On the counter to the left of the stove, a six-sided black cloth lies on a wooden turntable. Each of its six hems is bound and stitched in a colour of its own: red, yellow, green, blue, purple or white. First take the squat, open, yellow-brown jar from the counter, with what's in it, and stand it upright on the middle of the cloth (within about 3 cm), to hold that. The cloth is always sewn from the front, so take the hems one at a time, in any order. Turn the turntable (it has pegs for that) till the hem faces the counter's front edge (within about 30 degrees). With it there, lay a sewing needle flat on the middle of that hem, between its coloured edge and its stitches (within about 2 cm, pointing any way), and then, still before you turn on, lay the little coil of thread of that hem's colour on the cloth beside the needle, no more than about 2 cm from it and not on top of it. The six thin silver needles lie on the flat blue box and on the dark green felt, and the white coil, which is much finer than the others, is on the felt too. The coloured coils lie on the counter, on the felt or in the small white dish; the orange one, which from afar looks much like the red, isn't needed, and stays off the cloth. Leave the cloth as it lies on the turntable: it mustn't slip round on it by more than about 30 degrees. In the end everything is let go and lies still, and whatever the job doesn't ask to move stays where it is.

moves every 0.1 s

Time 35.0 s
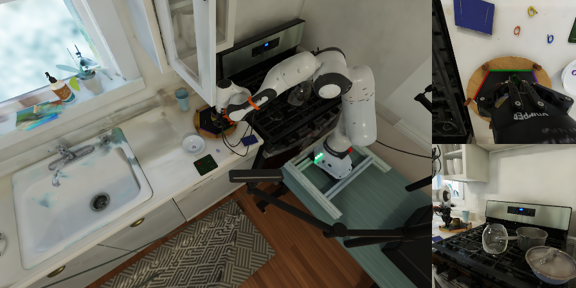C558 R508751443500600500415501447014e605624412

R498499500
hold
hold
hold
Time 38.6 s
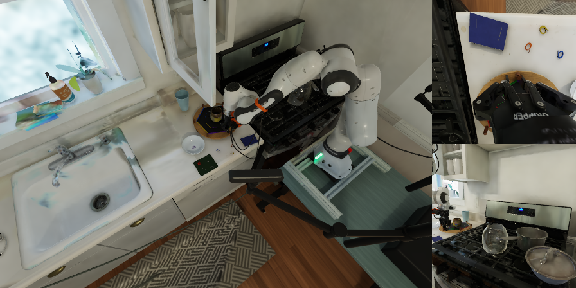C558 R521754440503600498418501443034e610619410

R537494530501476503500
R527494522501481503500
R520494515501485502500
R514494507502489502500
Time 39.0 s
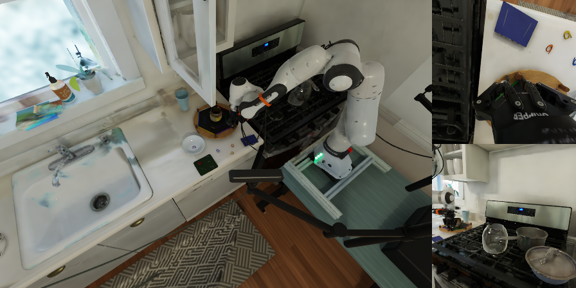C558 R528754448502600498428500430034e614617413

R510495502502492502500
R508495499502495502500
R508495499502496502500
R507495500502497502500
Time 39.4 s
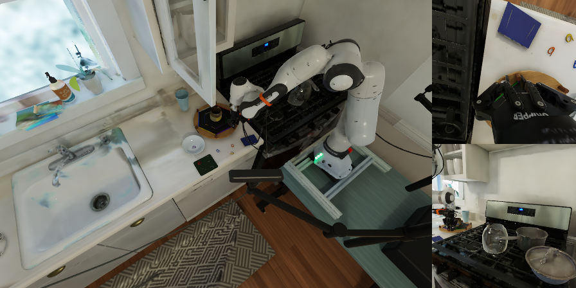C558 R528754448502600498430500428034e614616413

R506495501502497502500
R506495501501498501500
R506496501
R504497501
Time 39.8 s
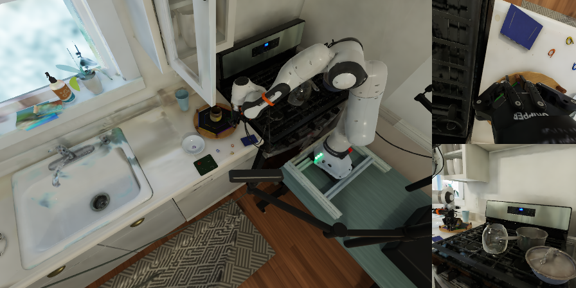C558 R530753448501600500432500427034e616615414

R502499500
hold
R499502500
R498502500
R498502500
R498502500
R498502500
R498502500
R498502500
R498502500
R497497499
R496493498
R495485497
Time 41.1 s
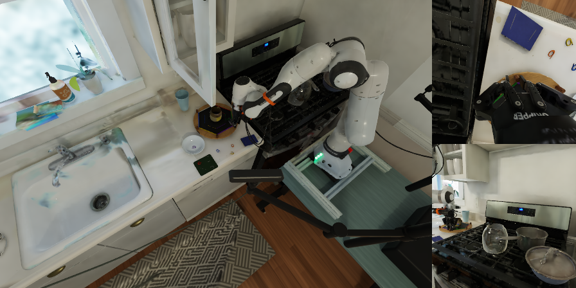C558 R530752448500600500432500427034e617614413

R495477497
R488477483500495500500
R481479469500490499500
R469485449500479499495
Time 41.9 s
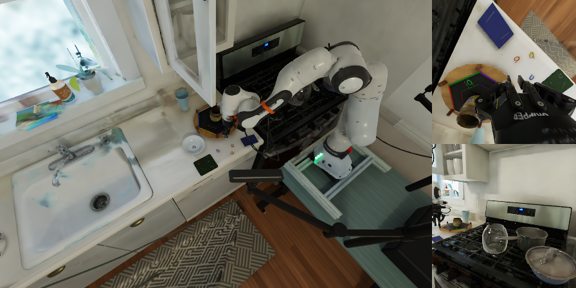C558 R513745421498600500470499405026e613616408

R446504433501453497500
R445508435501454497500
R444511434501455497500
R450518443501463498500
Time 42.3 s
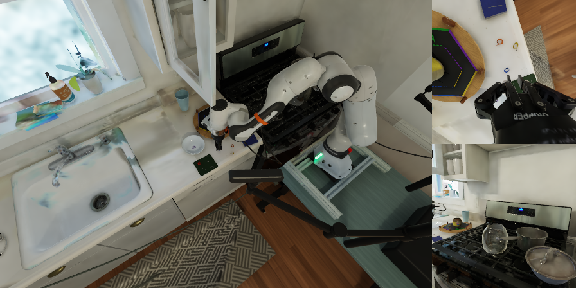C558 R500745403499600500512500401026e605622405

R456523452501470498500
R467525468501479498500
R475525480501485498500
R483521491501490498500
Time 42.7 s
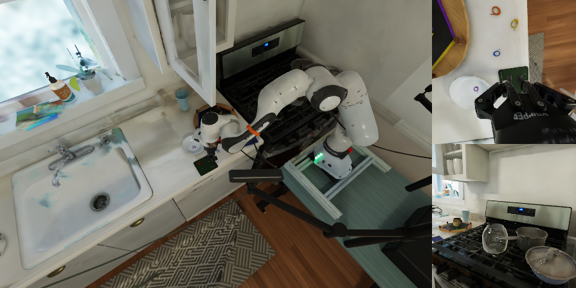C558 R489753389499600500538500408026e596633402

R489518496501493498500
R493513499501496498500
R496510499501497498500
R497507499
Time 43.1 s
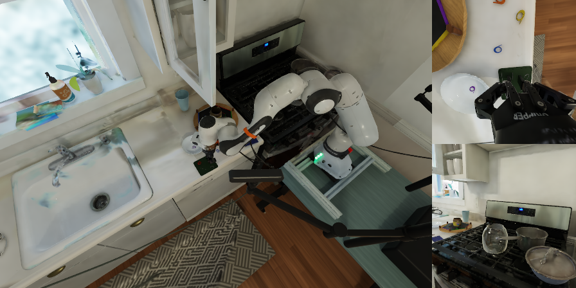C558 R488757389499600500542500409026e594636402

R498505498
R498504498
R498504498
R498504498
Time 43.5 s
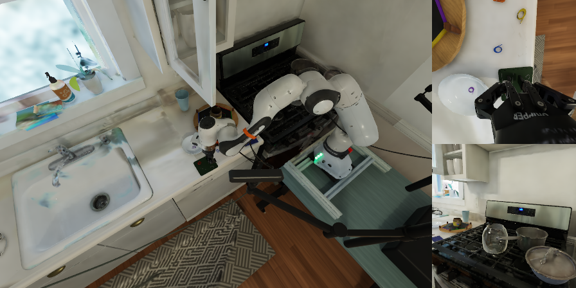C558 R488758389500600500542500409026e593637402

R498505498
R498505498
R497505498
R497505498
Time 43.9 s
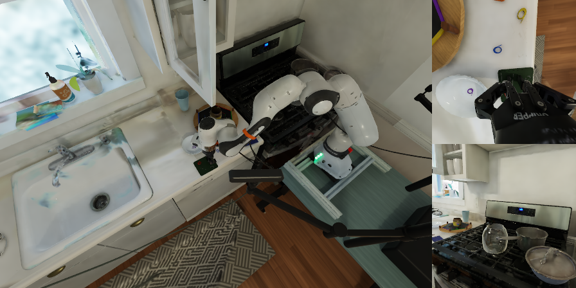C558 R488760389500600500543500409026e593638402

R497506498
R497504498
R496503498
R496503499
R496503499
R496503498
R496503498
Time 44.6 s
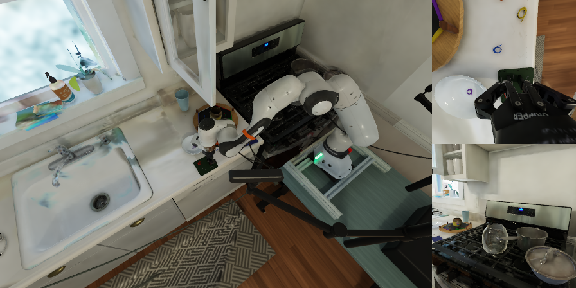C558 R488760389500600500543500410026e592638402

R497503499
R498503499
R499503500
R499503500
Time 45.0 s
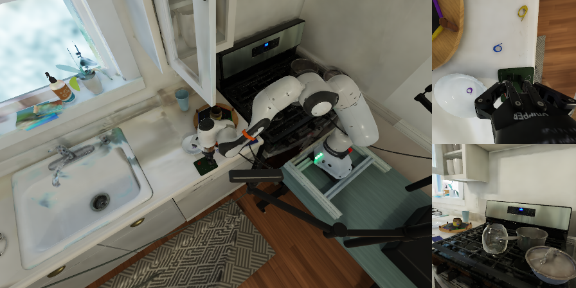C558 R487760388500600500543500410026e592639401

R499502500
R499502500
R499503500
R499503500
R499502500
R499502500
R499503500
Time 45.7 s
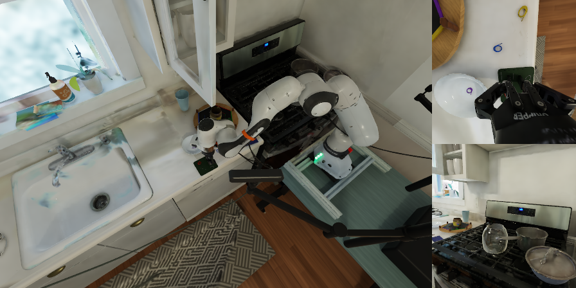C558 R487760388501600501543500410026e592639401

R499503500499501500474
R499502500499501500474
R500503500499501500477
R502500500499501500486
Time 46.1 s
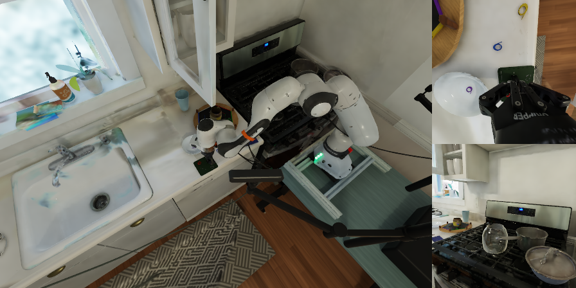C558 R487760388501600501543500410003e592639401

R503500501
R503500503
R503500502
R503500502
R503500502
R503500502
R503500502
R503500502
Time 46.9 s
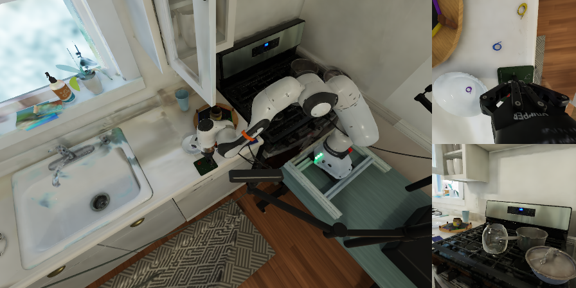C558 R487760388501600500543500410001e592640401

R503487504500504500500
R504473505500507500500
R510456519500518500500
R517440530500529500500
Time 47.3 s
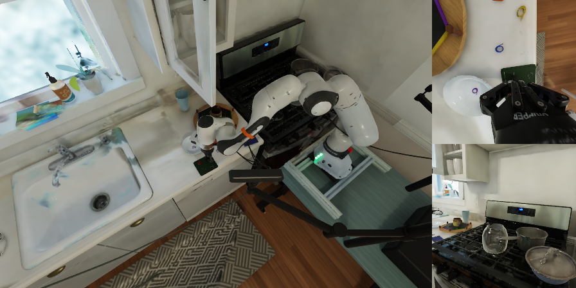C558 R486757392499600500533500406001e593637402

R528439546500540499500
R537445557500547498500
R543461562500552498500
R545475563500553498500
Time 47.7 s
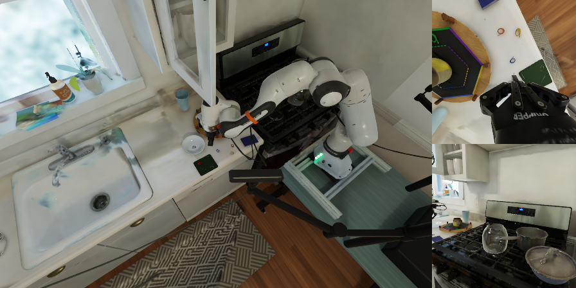C558 R492744411499600500487500401001e601628405

R544485561500554498500
R541490560499554499500
R537496556499551500500
R533499554499547501500
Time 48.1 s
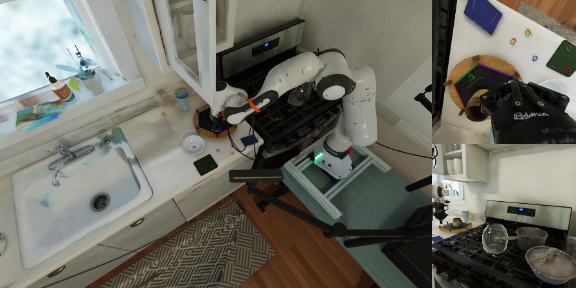C558 R504745433502600500438501422001e606623409

R527503541500536501500
R520506529500528501500
R512507512499518501500
R506507501499512501500
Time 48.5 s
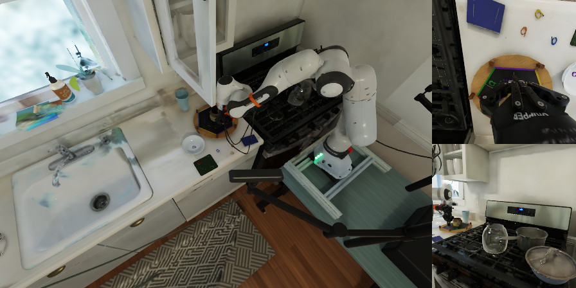C558 R510748445502600500419502442001e607622412

R501506494499507501500
R498505492500504501500
R496502492
R495499492
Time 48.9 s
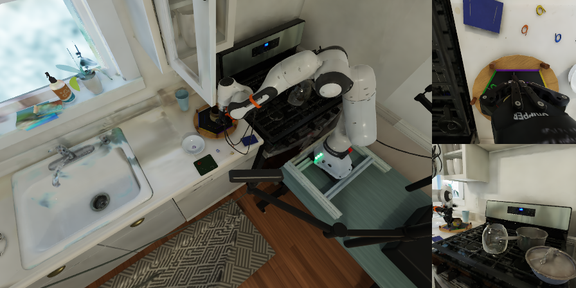C558 R512752446502600500416501446001e606623412

R495497491
R495495491
R495495491
R495495492
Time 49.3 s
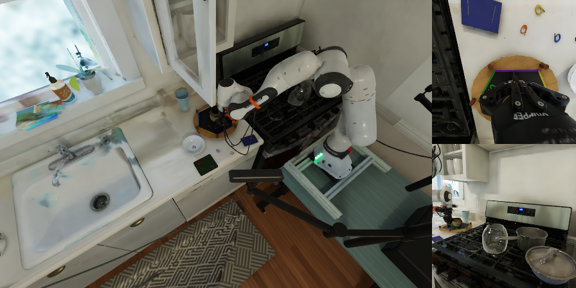C558 R511752445501600500415501447001e606623412

R497495494
R498495497
R499495500
R500496501
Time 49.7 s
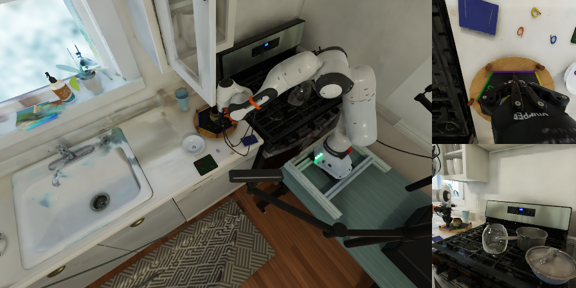C558 R510751444500600500415501447001e606623411

R501498501
R502499501
R502500501
R502501501
R502501500
R502501500
R502501500
R502501500
hold
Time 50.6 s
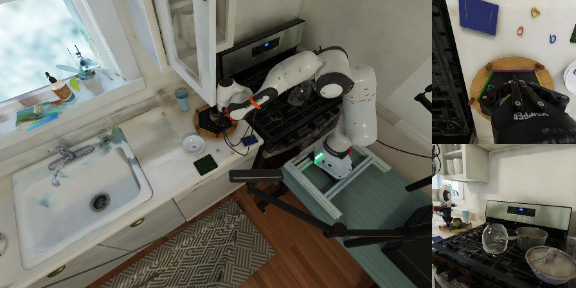C558 R510750444500600500415501447001e606623411

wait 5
R498504501
R497507502
R497509502
R497510502
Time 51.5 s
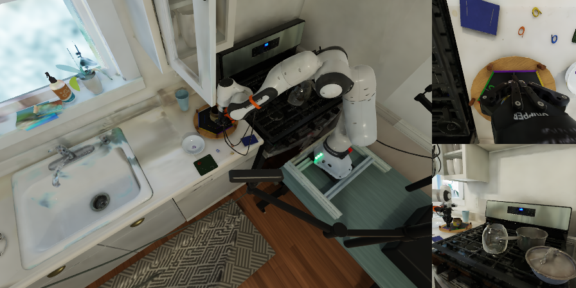C558 R511751444501600500415501447001e606623411

R496510501499499501514
R495509501500499501510
R494507501500499501508
R494505501
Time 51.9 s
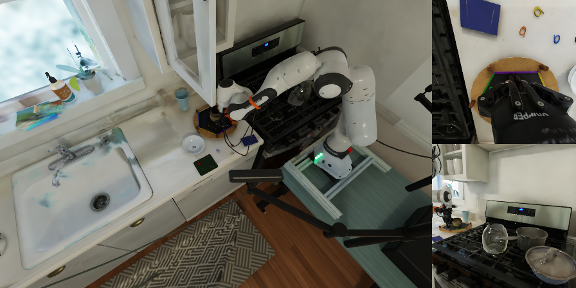C558 R512753444502600500415501447013e606623411

R489495498500496502500
R485485495500494502500
R465480481500483502513
R449477467500473501513
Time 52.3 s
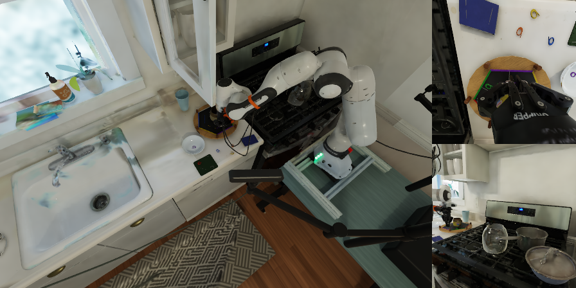C558 R507749442500600499420500441017e605624411

R436482458500462500521
R429491455502456500512
R429502460502456500513
R431510465503457500505
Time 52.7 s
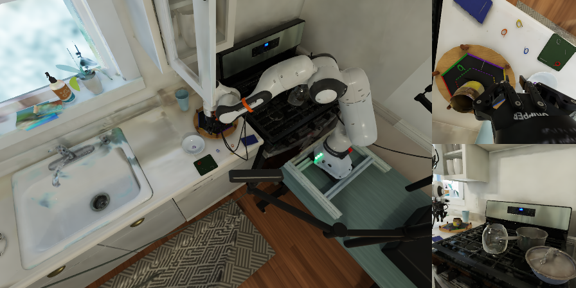C558 R490742426500600497450498414036e599630409

R436514471503461500500
R440515476503465500500
R446518480503470500500
R450521482503474501500
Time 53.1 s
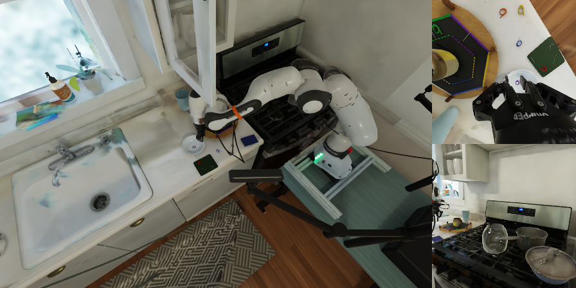C558 R476745417501600498481498402037e591643408

R458524487503479501500
R464527490503483501500
R472527495503487501500
R478526498503489501500
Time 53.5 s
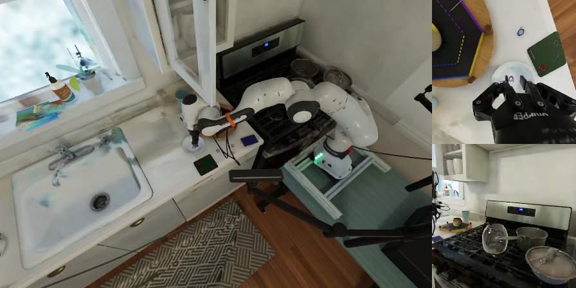C558 R469751413502600498497498400037e585655407

R484524500503492501500
R488522502503494501500
R490518502503496501500
R492515502503497501500
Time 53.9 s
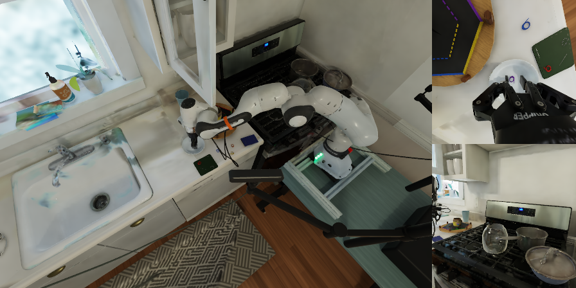C558 R467756413502600498501498400037e583662407

R493512502503497501500
R494510501503498501500
R494509501503498501500
R494508501503498501500
